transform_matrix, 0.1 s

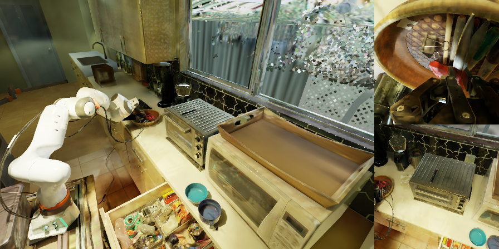R 610 591 52, 60 26 -76, -62 75 -23, 17. Camera 301 -810 822, 40 76 -52, 89 -46 0
matrix: -0.509 -0.618 0.599 0.610 -0.606 0.751 0.261 0.591 -0.612 -0.230 -0.757 0.052; gripper: 0.017

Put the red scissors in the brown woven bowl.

matrix: -0.487 -0.616 0.620 0.614 -0.619 0.743 0.253 0.603 -0.616 -0.261 -0.743 0.046; gripper: 0.030
